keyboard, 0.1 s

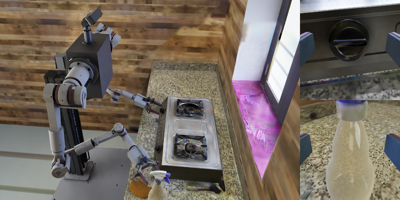R 23 1030 822, 55 25 -80, -82 0 -57, 78. L 72 1062 1437, 92 35 -20, -23 5 -97, 77. Camera 1176, 0 56 83, 100 0 0

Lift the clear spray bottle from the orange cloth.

R> r1 s2
